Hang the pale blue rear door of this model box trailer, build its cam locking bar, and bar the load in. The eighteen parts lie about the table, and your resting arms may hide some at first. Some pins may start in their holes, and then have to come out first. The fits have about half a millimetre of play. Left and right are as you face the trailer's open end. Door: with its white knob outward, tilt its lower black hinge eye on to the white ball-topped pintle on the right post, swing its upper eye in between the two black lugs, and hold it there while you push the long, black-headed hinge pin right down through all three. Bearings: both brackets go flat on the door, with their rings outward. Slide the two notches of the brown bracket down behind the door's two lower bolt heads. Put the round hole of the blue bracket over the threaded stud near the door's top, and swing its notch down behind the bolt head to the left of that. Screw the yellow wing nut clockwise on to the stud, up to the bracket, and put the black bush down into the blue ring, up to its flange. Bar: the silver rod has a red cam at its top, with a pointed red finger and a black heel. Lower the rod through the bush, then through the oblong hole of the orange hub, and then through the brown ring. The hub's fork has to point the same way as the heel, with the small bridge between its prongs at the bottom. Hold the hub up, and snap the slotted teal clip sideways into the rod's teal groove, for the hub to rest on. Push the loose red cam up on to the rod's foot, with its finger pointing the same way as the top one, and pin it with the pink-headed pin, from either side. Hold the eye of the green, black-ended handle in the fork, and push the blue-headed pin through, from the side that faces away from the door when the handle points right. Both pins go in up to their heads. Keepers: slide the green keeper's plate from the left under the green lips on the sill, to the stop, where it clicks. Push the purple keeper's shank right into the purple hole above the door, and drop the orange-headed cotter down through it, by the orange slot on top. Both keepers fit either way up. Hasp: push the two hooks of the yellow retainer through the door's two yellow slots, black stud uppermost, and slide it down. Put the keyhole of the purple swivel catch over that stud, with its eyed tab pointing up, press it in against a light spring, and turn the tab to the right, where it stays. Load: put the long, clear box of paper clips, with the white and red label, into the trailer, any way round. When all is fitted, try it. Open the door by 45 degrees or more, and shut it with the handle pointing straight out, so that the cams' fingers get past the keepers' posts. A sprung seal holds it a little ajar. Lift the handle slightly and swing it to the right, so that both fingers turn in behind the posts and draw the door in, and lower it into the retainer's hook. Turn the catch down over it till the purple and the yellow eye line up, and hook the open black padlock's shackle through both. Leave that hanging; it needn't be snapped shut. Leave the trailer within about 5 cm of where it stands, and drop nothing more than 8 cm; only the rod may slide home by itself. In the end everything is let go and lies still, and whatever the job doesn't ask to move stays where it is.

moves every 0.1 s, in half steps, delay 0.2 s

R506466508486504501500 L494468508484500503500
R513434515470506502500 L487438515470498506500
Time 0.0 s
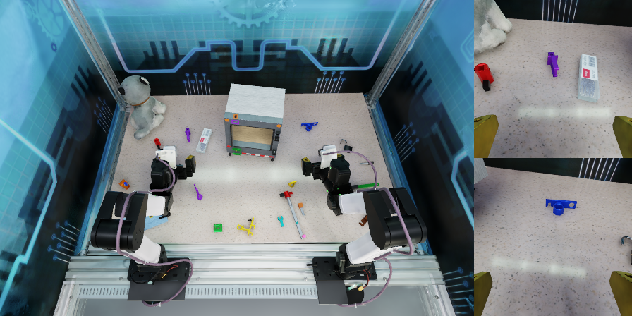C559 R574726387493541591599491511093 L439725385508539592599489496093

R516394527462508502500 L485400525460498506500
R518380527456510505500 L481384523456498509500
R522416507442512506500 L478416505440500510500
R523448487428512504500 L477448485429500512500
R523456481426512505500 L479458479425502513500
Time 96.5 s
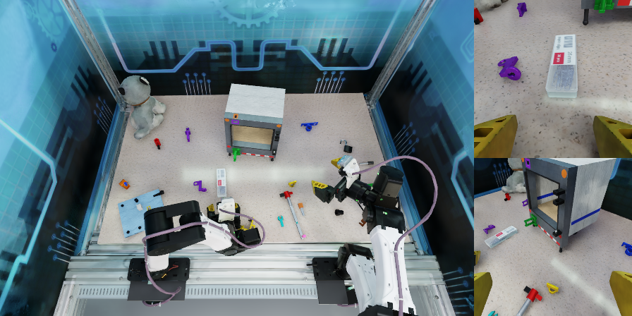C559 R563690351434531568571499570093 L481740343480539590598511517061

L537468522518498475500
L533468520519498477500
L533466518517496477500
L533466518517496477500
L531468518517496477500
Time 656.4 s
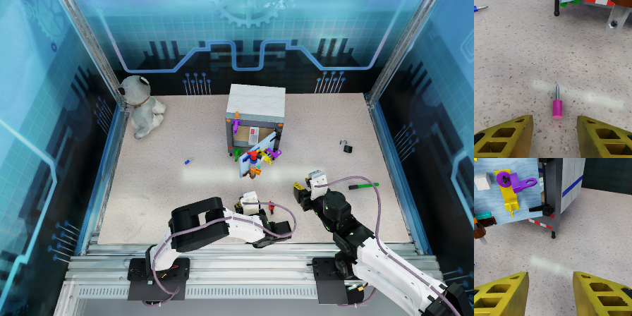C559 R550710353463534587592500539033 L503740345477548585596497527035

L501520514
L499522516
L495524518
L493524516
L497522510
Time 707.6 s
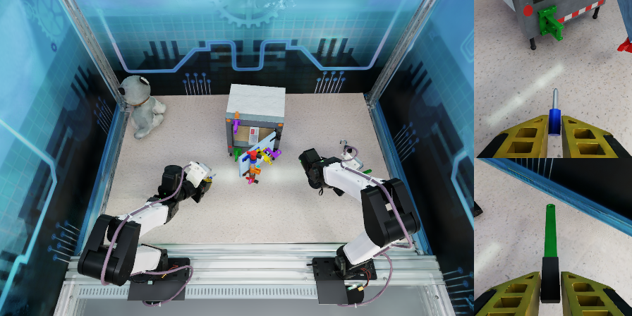C559 R598722359578554530549477416013 L473726361557554562574499433009

R480462501503466480490 L536468466500466502492
R480460503505466480490 L534466468500464502492
R478460505505466480490 L532460474502462500492
R478460507507468480490 L537446480506462498492
R476460505507468480490 L543432485510462495492
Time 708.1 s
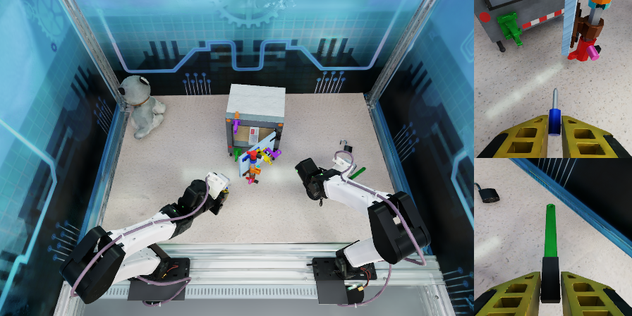C559 R594720357575549544563467429013 L487725348551558564578500438009

R476460505507468482490 L545432485510462495492
R476458505507468482490 L543442483508462498492
R476458505507468482490 L544446505512462493492
R474460506507468482490 L546444529515462487492
R474462506507468484490 L547440545519464483492
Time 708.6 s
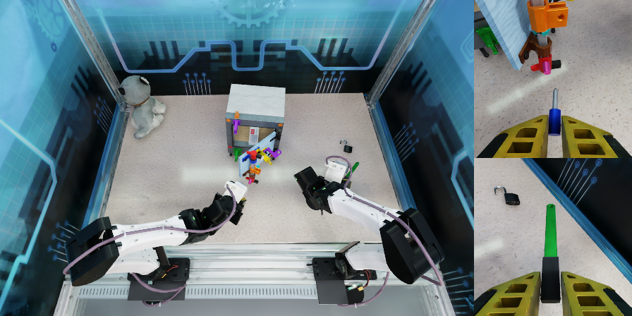C559 R590717357569542559572459445013 L501717340544556570584501446009

R470458506507464482490 L530442538517472483492
R466454506507460480490 L520442527515482483492
R460452506507456478490 L507446522513486485492
R458452507507454478490 L507450518511490487492
R456454505505452478490 L507452518511490487492
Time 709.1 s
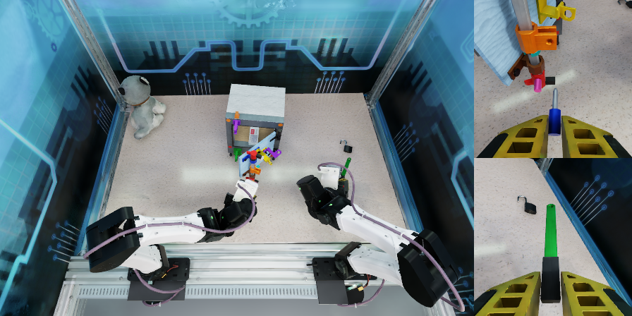C559 R586713356559537572577449462013 L506716344537553576590501455009

R454454505505450480490 L509452515511492487492
R448456505503446482490 L509458513509492489492
R446458505503444482490 L504472508506496492492
R444458505501444482490 L500484502
R444460505501444482490 L498494500
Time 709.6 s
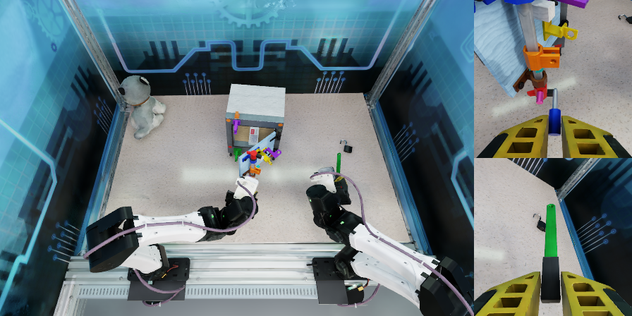C559 R581708355543530585575436484013 L507711346536548580591499459009

R442460504501442482490 L498496498
R442464502501440482490 L498496498
R440464500501440482490
R442468498499440480490
R441468494497440478490
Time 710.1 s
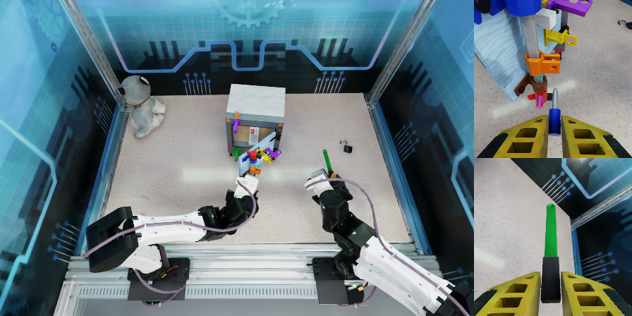C559 R574702355520527594567426507013 L507710346536547580591499460009

R441462494499438480490 L500504498
R437450492501438482490 L500506498
R435436492505436484490 L500506498
R431428490507434486490 L500506498
R433428488509434487490 L500506498
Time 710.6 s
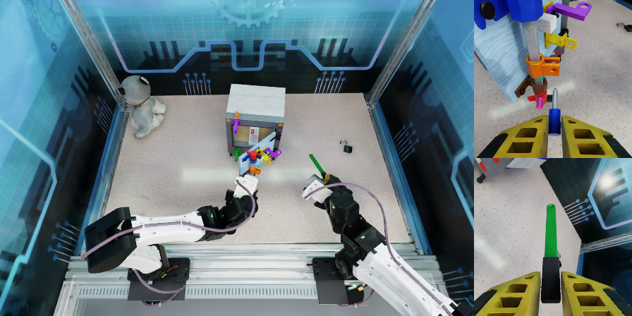C559 R569703353498534594549418531013 L507709346537546581591498460009

R433430486509434485490 L500506498
R431432484511434485490 L500506498
R431436484515434483490 L500506498
R433440484519436483490 L500506498
R439444484523442485490 L498506498
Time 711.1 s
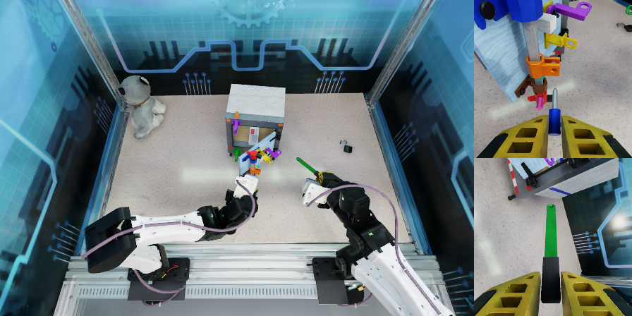C559 R561698352472540587522414547013 L507709346537546581591498460009

R443442485527448488490 L500504498
R449442487532454492490 L498506498
R455442491534458494490 L500506498
R457444493536462494490 L500504498
R460446494540464496490 L500506498
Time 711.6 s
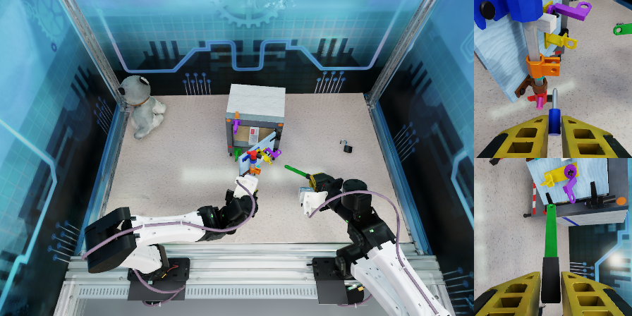C559 R555698350457542580499411546013 L507709346537546581591498460009

R460452494542464495490 L498504500
R461458492542464495490 L498504500
R461456492544466495490 L498504500
R461450492548466497490 L498504500
R456450495546466497490 L498504500
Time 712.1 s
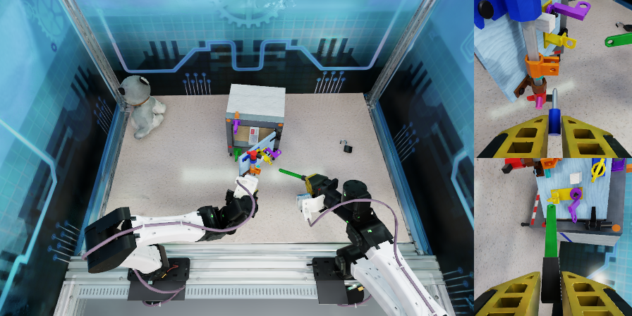C559 R552699349450538577485408536013 L507710346537547580591498459009

R450450495546466499490 L498504500
R448450499540472502490 L498504500
R450456501532476506490
R456456503527482508490
R470452504525488511490
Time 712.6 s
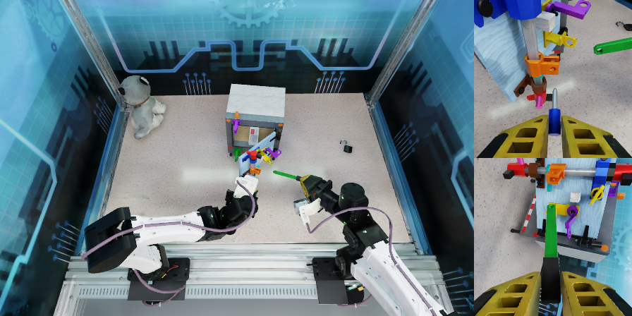C559 R548700349442532575475405521013 L507710346537547580591498459009

R472450504523490511490
R472454504521492511490
R470458506519492509490
R472462506519494511490
R478458505519496511490
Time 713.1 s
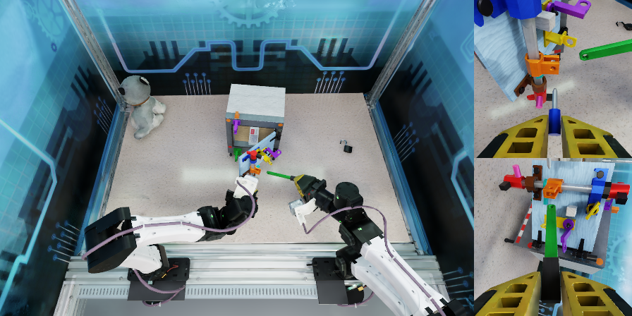C559 R543700350438530573474405517013 L507710346537547580591498459009

R484454503519496511490
R488452503519496513490
R488452503517496513490
R488454501517496513490
R488456501515496511490
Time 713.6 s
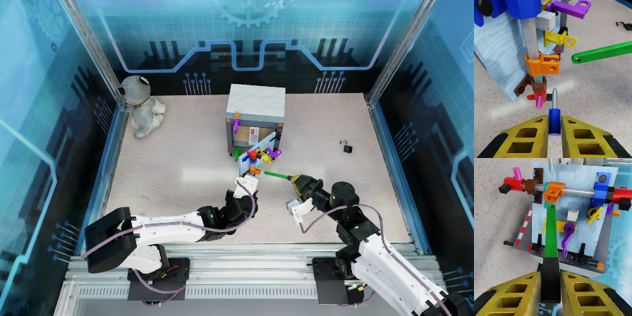C559 R542701351438529573473405516013 L507710346537547580591498459009

R490460501515496511490
R492468498511496509490
R494478498506498508490
R496490498
R496496498
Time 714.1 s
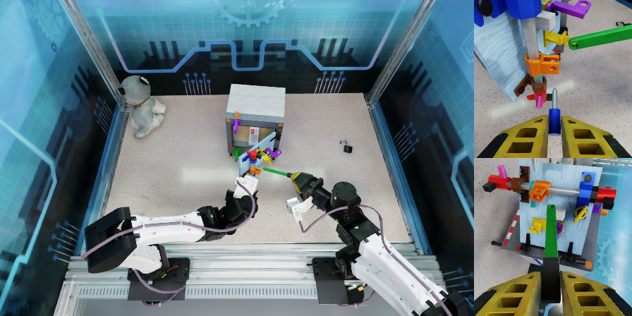C559 R541697351437523574476403510013 L507710346537547580591498459009

hold
hold
hold
hold
R492506500
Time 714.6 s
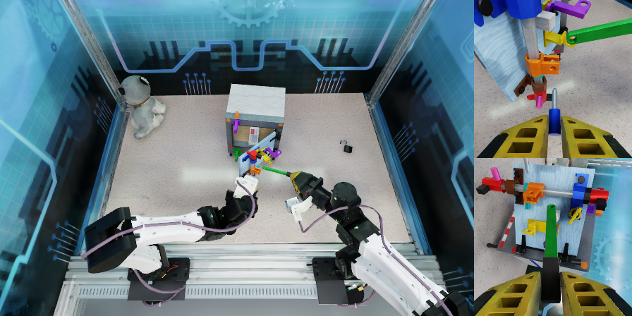C559 R540696351436522574478403509013 L507710346537547580591498459009

R484508503
R478510505
R483512511
R489514513
R495512512502506502490
R497510510502506502490
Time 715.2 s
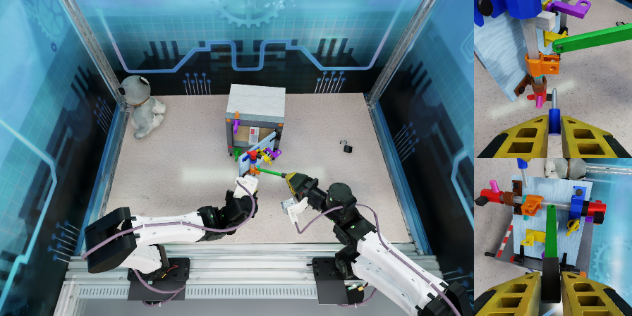C559 R536697351434522572478403509014 L507710346537547580591498459009

R498512508
R500512508
R502506508
R504506506
R504504506
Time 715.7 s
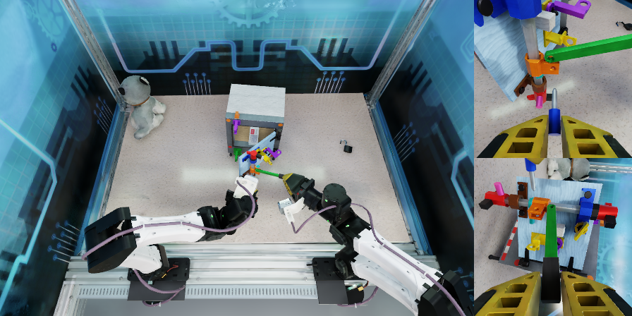C559 R534699351435522572478403510014 L507710346537547580591498459009

R504504504
R504506504
R504506504
R504506504
R502504502
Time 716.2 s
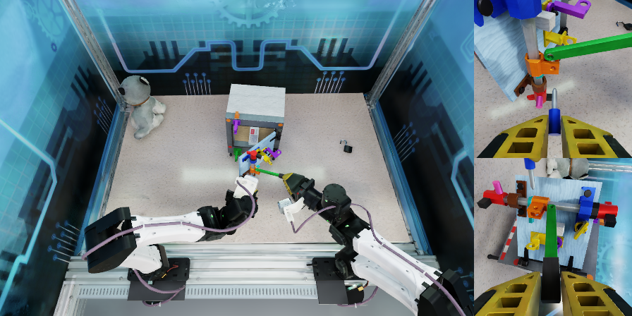C559 R535700352435521573478403509014 L507710346537547580591498459009

hold
hold
hold
hold
R502502502
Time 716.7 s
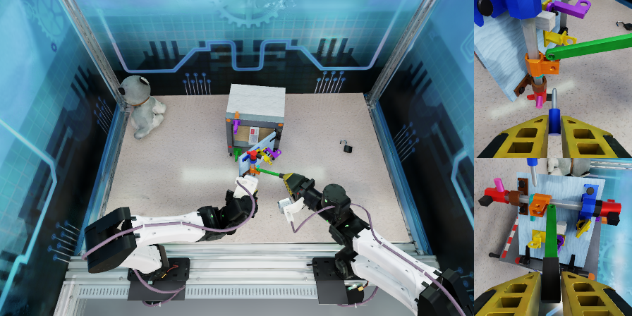C559 R535700352436522574478403509014 L507710346537547580591498459009

R506502506
R506504506
R504504504
hold
hold
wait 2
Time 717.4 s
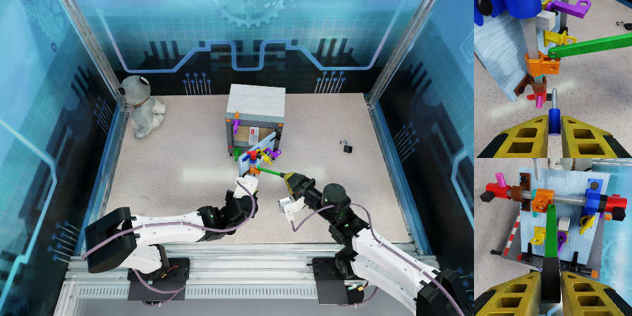C559 R536701353437522575478403510014 L507710346537547580591498459009

hold
hold
hold
hold
hold
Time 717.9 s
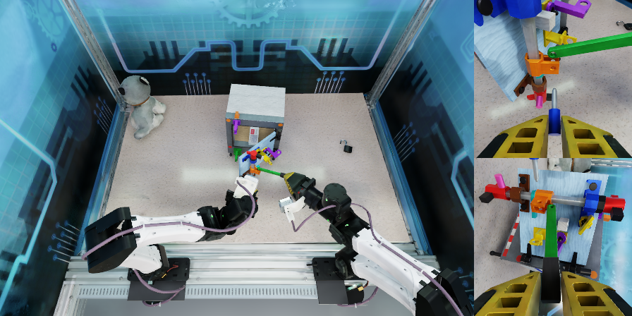C559 R536701353436522574479403510014 L507710346537547580591498459009

hold
hold
R502502502
R502506502
R500508502
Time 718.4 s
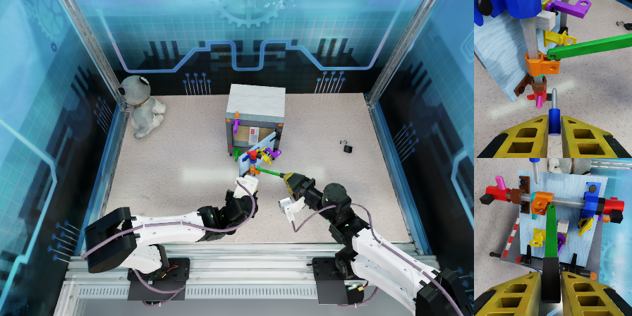C559 R536701353436522574478403510014 L507710346537547580591498459009

R500510500
R498508500
R498508500
R498508500
R500508500
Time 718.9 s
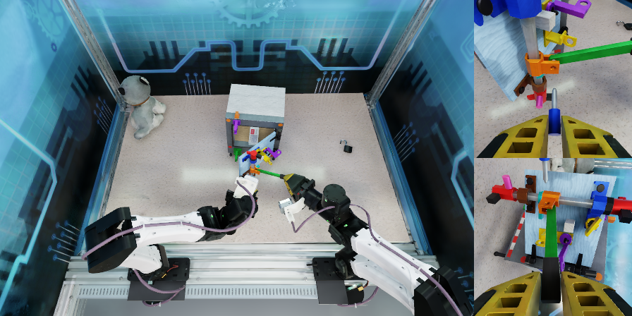C559 R536703353436523574477403510014 L507710346537547580591498459009

hold
hold
hold
hold
hold
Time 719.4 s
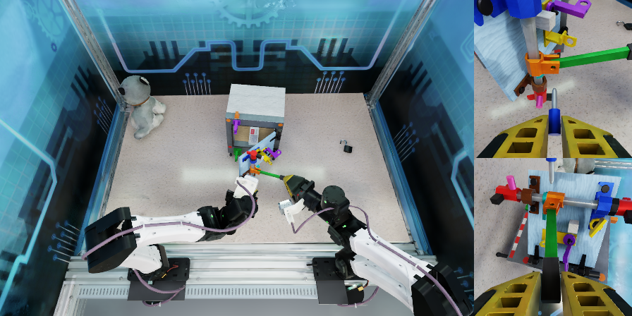C559 R536705353436522574478403510014 L507710346537547580591498459009

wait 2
L502500508
L503500514502500500492
L507498518
L509492519
L513486519504504496492
L519480519504506494492
